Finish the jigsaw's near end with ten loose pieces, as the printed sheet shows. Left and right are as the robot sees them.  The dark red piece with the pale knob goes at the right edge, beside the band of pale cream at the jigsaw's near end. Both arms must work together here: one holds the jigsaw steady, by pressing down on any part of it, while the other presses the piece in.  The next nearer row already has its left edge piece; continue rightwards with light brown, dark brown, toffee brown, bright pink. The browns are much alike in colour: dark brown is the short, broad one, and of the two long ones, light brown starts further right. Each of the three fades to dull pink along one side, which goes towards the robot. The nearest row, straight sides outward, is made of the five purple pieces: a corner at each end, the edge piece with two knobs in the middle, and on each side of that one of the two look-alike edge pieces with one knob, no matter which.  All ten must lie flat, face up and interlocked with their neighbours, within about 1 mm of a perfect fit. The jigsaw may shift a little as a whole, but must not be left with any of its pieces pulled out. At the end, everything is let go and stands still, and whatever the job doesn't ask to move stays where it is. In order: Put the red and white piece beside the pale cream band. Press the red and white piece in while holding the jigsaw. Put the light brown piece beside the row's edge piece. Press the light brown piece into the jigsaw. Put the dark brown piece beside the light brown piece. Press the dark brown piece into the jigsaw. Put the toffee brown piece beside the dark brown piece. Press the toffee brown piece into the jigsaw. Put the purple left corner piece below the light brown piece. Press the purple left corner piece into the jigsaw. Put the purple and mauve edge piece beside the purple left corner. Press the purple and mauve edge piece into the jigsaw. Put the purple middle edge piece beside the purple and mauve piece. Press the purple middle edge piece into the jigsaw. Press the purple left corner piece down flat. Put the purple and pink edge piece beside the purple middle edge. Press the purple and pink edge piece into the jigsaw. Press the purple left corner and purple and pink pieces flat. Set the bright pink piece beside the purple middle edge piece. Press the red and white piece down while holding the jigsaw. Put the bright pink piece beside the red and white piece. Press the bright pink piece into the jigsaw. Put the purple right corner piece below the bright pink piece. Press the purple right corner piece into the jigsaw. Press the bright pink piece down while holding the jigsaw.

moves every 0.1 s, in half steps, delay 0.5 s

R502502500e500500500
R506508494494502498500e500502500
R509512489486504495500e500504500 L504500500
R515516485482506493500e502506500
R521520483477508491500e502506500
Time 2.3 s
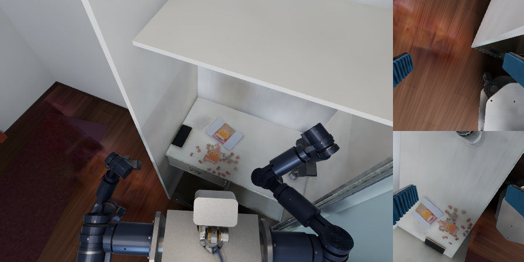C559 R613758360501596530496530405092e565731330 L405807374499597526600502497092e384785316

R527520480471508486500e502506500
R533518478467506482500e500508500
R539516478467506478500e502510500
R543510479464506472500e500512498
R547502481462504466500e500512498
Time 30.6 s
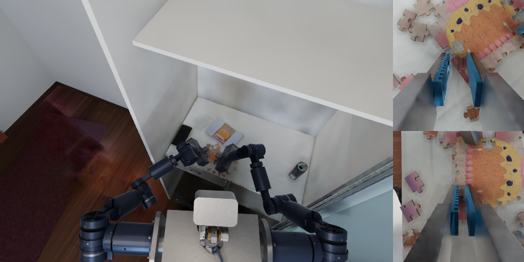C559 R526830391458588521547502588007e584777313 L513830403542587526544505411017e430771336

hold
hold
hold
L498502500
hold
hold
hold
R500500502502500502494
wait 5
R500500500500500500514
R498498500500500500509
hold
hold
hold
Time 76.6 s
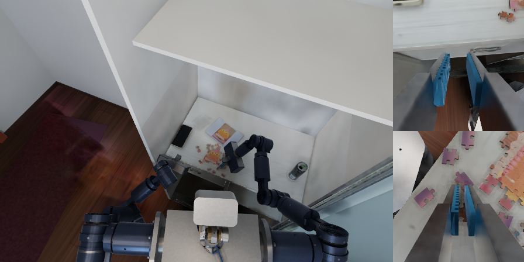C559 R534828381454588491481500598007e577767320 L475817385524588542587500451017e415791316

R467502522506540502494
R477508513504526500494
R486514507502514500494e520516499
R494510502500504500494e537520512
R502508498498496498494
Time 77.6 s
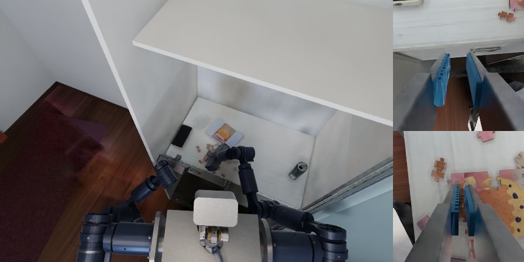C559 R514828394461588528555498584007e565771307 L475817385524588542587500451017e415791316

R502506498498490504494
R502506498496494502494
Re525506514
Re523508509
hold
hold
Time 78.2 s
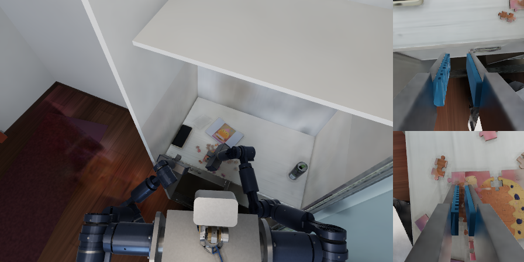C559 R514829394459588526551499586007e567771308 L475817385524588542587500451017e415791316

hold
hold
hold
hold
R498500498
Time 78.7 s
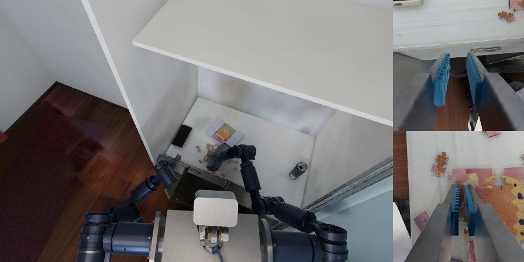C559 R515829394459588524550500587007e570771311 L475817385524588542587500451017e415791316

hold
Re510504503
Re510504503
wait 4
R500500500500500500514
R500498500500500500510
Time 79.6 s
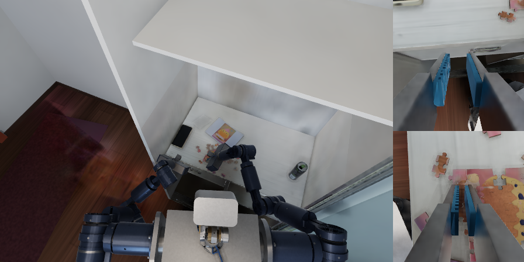C559 R514829393458588524550500587007e571772311 L475817385524588542587500451017e415791316

hold
hold
hold
hold
R497494488494500504500
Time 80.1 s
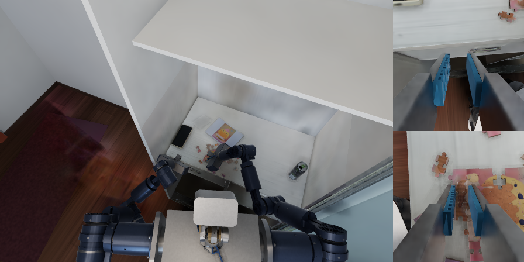C559 R514829393458588524550500587016e571772311 L475817385524588542587500451017e415791316

R496490474488498507500
R499498482494498504500
R502506494
R500504498e514506503
Re514502507
hold
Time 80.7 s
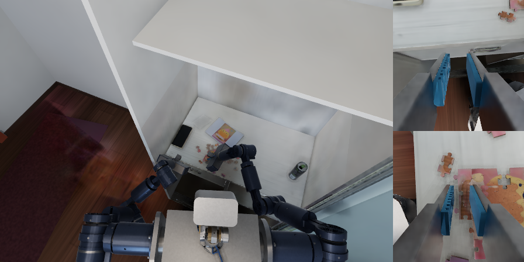C559 R514828391457588521549504587017e571772311 L475817385524588542587500451017e415791316

hold
hold
R500502500
R502506498
R502508498
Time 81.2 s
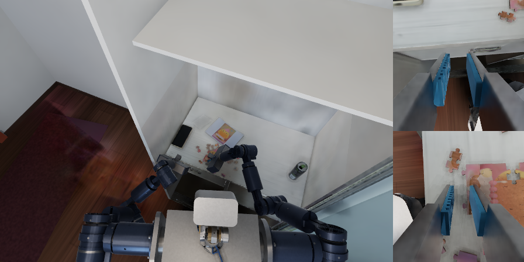C559 R514829390455587519549506587017e573773311 L475817385524588542587500451017e415791316

R502506498
R500504498
R500504500e510502505
R502504500e512502505
hold
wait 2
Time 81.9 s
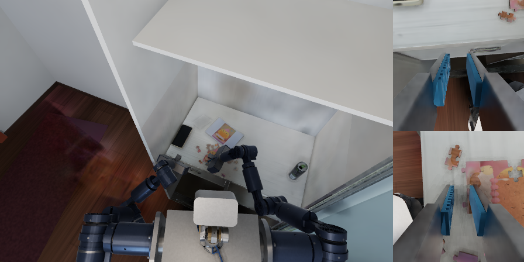C559 R514830389455587519549506587017e574773311 L475817385524588542587500451017e415791316

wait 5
R500502500
hold
hold
R498494504
R497486510502500500500
R479480513506514498500
R459476515508526494500
R443484516506532494500
R439494518502538496500e462462504
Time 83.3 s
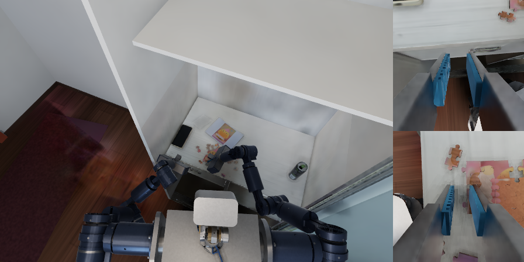C559 R514830389455587519549506587016e574774311 L475817385524588542587500451017e415791316

R456504509500528500500e483474511
R476508504502514500500
R490510503
R498508502
Re513500511
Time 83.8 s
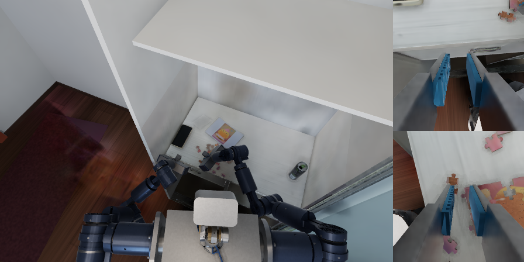C559 R506827393465588531568501574016e568770310 L475817385524588542587500451017e415791316

Re513500511
hold
hold
hold
R500506502
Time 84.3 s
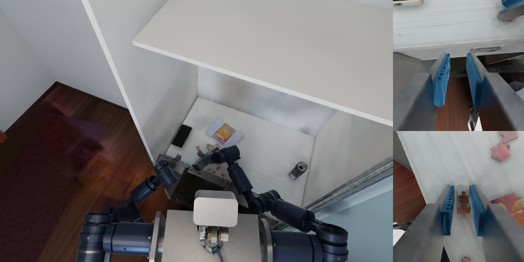C559 R501829394469588535575501566016e565766311 L475817385524588542587500451017e415791316

R502514506
R500510506500498500500
R500506504e515498513
Re517500513
R502500504
hold
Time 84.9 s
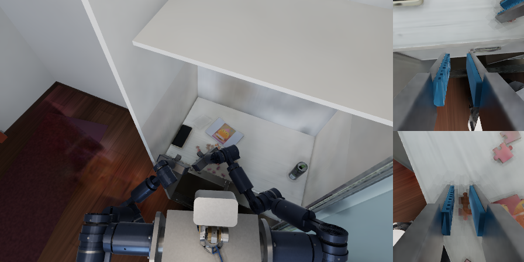C559 R500830395469588535575500566016e567766312 L475817385524588542587500451017e415791316

hold
hold
hold
R500496500
R500494498
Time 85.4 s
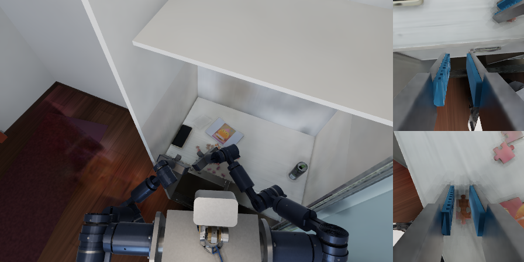C559 R500831395468588535574501567016e569765314 L475817385524588542587500451017e415791316

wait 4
R500502502
R502504502
hold
R500502500
hold
Re510500507
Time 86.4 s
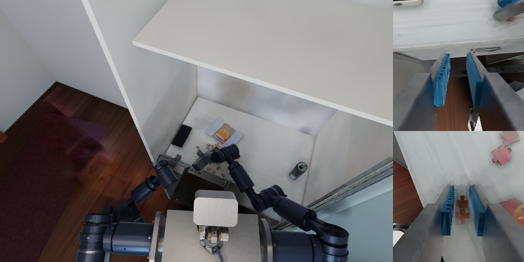C559 R500830396468588535574500567016e569765314 L475817385524588542587500451017e415791316

Re510500507
hold
hold
hold
hold
R500500500500500502500
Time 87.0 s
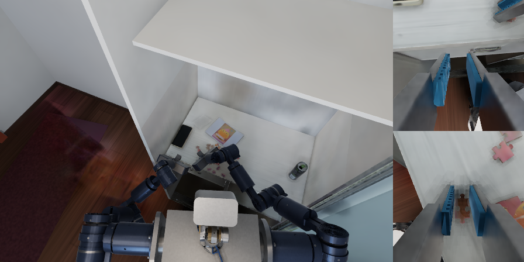C559 R501831395468588535574500567016e570766315 L475817385524588542587500451017e415791316

hold
hold
hold
hold
hold
R498500500500500502484
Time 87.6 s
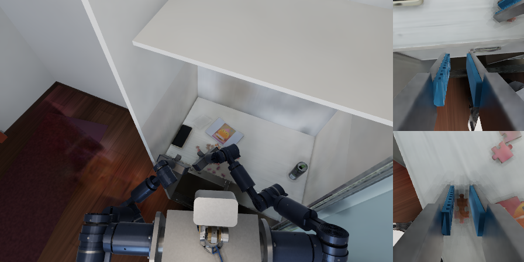C559 R501831396468588535574501567016e570766315 L475817385524588542587500451017e415791316

R500500500500500500484
R500500500500500500494
R500500500500500500494
R500500500500500500494
hold
hold
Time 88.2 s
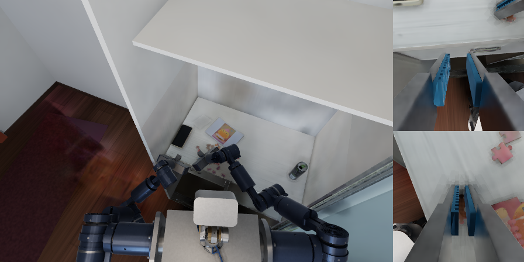C559 R501831396467588535574501567007e570766315 L475817385524588542587500451017e415791316

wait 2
R498494504
R497486508502500502494
R510478501502492502494
R528476492500486500494
R551486483500476498494
R569496476500466498494
R565500478498472498494e567528508
R555502482498478498494
R535506488500484498494
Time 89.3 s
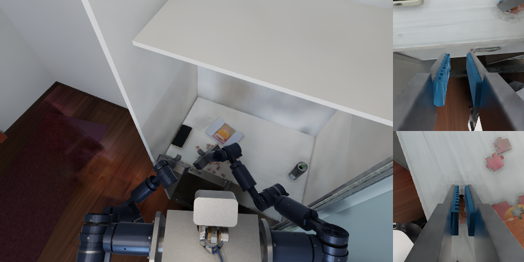C559 R502827396465587535571501570007e573767315 L475817385524588542587500451017e415791316

R522514493498492498494
R510512497
R504508500500498502494
hold
hold
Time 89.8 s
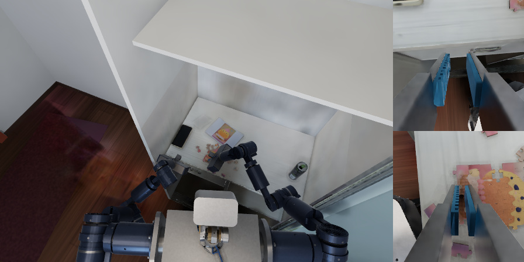C559 R517826391459588525552500585007e586774317 L475817385524588542587500451017e415791316

hold
hold
R502502502
R504506504
R502506502
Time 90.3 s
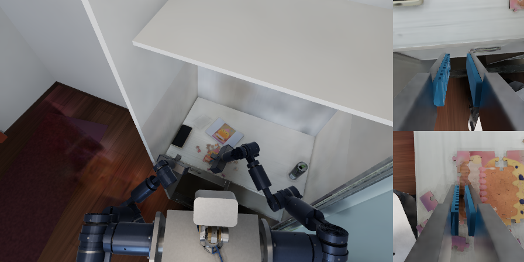C559 R519828390459588522549501587007e589775316 L475817385524588542587500451017e415791316

hold
hold
hold
hold
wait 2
R500502500500500498494
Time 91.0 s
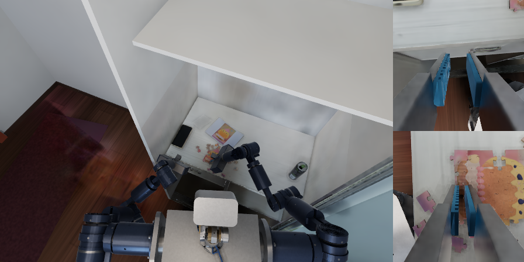C559 R519829390458588522549501587007e589775316 L475817385524588542587500451017e415791316

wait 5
R498502500
hold
hold
hold
hold
R498498500500502500494
hold
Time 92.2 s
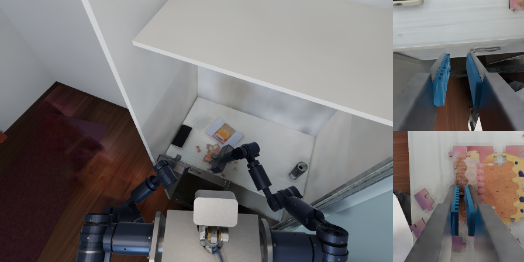C559 R520830390459589522549501587007e589775316 L475817385524588542587500451017e415791316

hold
hold
hold
hold
R498498500
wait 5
R500498500502500502514
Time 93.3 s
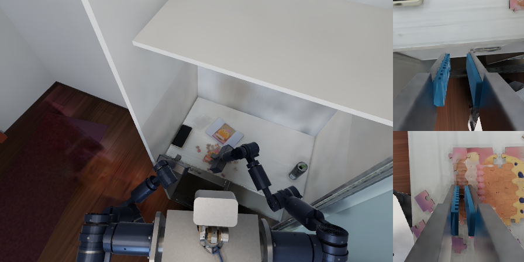C559 R519830390459589523550501587007e589775316 L475817385524588542587500451017e415791316

R500498500502500502510
hold
hold
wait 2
R491494489494500504500
R485490481490500507500
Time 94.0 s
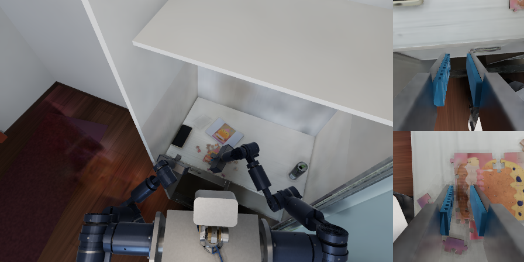C559 R519829391459588523549500587017e589775316 L475817385524588542587500451017e415791316

R489498487494500504500
R498504496
hold
hold
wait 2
R500502500
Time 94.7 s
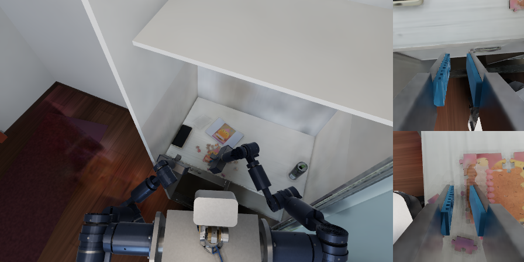C559 R517828388456588520549505587017e588775316 L475817385524588542587500451017e415791316

R502506498
R502508498
R502508498
R502506498
R500504498
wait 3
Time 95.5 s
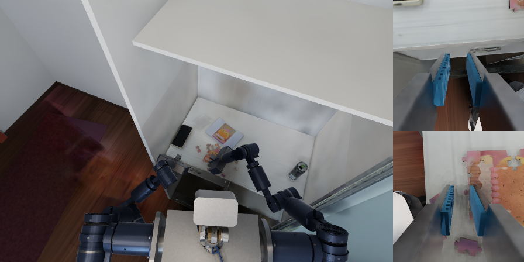C559 R517829387456588519549506587017e588776315 L475817385524588542587500451017e415791316

hold
R500502500
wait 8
R502502498
R504502498
R504502496
R504502496
hold
hold
hold
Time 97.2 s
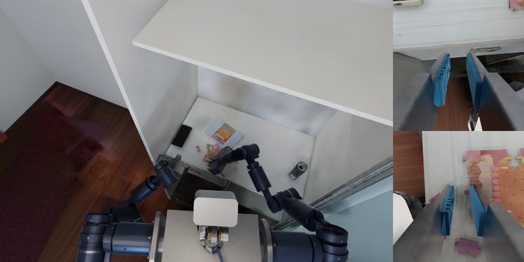C559 R517830388455587520550506587016e589776315 L475817385524588542587500451017e415791316

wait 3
R500502500
hold
hold
R498494504502500500500
R497486508504500502500
R500470502500500500500
R504458494
R502472496
R500494498
hold
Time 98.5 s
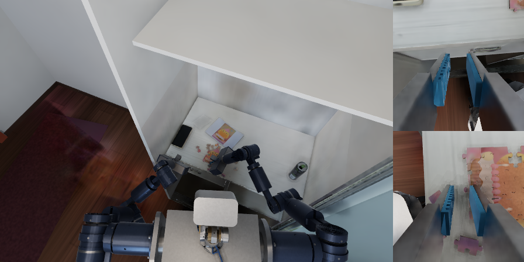C559 R517829387455587521549505587016e589777315 L475817385524588542587500451017e415791316

hold
R498496500e494502496
R496486498504496504500e479508483
R500478498508492505500e464518466
R516480495508496503500e451520455
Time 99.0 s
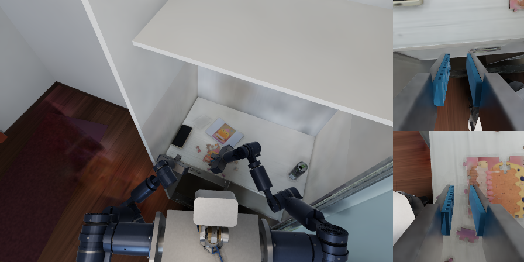C559 R518824387456587520549505587016e588776315 L475817385524588542587500451017e415791316

R538490492508500501500e445520447
R559504486504502498500e446516445
R571518479498506496500e453510453
R565528476496508496500e463506460
R543520481496506496500e478504475
R515508491e492500493
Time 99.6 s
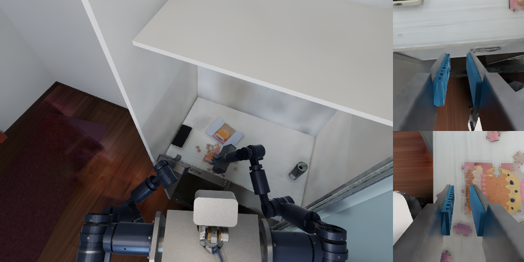C559 R521819387453585524546500589016e581779309 L475817385524588542587500451017e415791316

R502502498
hold
hold
hold
R500510500
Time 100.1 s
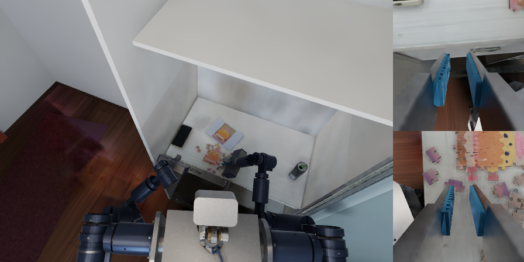C559 R535824382457587525549500587016e571781298 L475817385524588542587500451017e415791316

R500520500
R500518500
R500514500e524514500
R502508500e524512500
hold
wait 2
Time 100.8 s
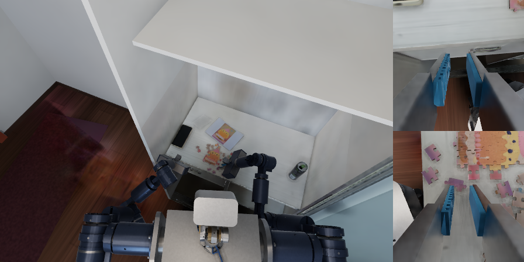C559 R534826382456587525549500587016e571782298 L475817385524588542587500451017e415791316

R476500508
R453500515498500502500
R447498519496500504500
R447498519496500504500e500480530
R447498517496500504500e506482530
R449498519
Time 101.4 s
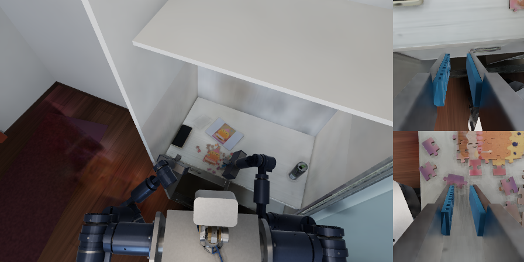C559 R534828382457587524549500587016e574783298 L475817385524588542587500451017e415791316

R473502512
R494506500
R500504498e514506505
Re514504507
hold
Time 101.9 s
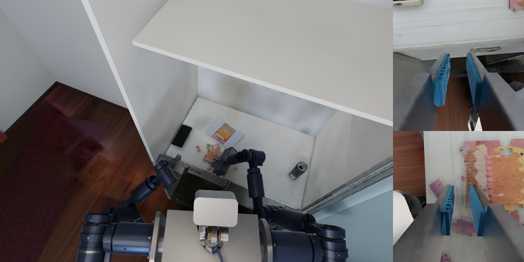C559 R520828386454586522549505587016e572778304 L475817385524588542587500451017e415791316

hold
hold
R502502500498500500500
R506506500496500498500
R504504500
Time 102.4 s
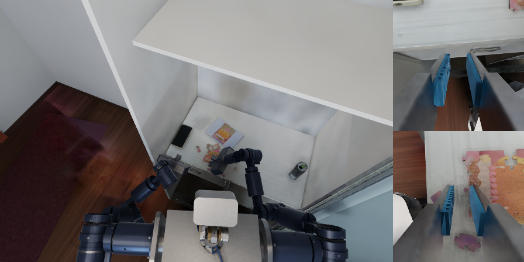C559 R518828387454586522549505587016e572777305 L475817385524588542587500451017e415791316

R502502500
Re517502509
Re515502509
hold
hold
hold
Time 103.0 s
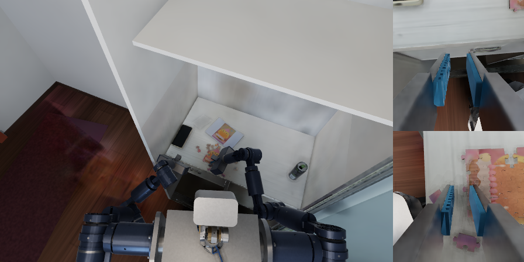C559 R518829387454586521549505587016e573777306 L475817385524588542587500451017e415791316

hold
hold
R500500498
hold
hold
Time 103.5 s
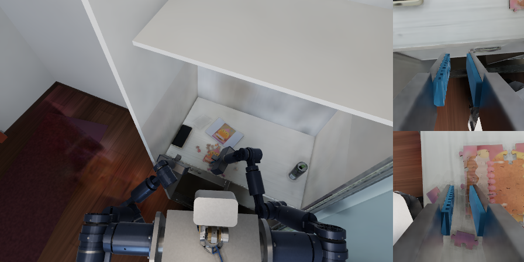C559 R519829387454587520549505587016e574777307 L475817385524588542587500451017e415791316

hold
hold
hold
R500504500
R500506498
R500504498
R500502500
hold
hold
R500502500
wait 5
R500502500
hold
R502500498
hold
R500502500
hold
hold
hold
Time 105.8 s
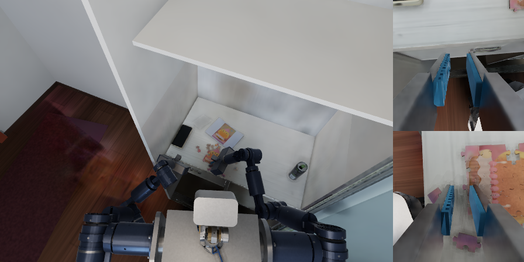C559 R519830387454586521550506587016e575778307 L475817385524588542587500451017e415791316

hold
R500500496
R500500496
R498500496
hold
Re510500507
Re510500507
hold
R502502500
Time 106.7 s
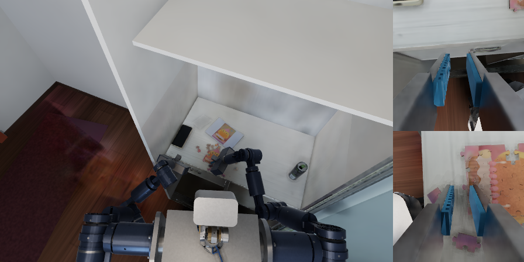C559 R519830387454586521550505587016e575778306 L475817385524588542587500451017e415791316

hold
hold
hold
R498492504
R499486508
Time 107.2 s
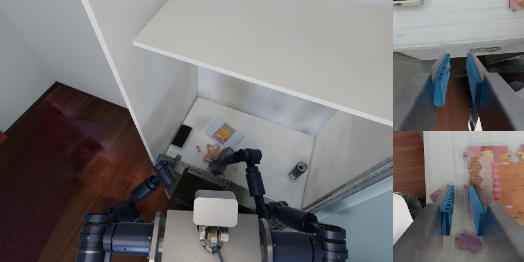C559 R518830387454586521549505587016e576778307 L475817385524588542587500451017e415791316

R500470502
R501458492
R502474494
R500494500e508498507
R500500500e508498507
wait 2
R506496498e496500496
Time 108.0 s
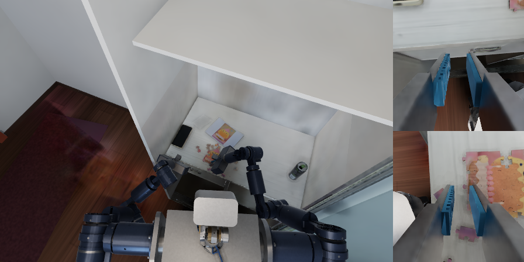C559 R519825386455587520550506587016e576777308 L475817385524588542587500451017e415791316

R526492492502498502500e489508483
R551494487506498500500e480516465
R567500480506500498500e477518455
R571506475504502498500e479516459
R551508481e486510471
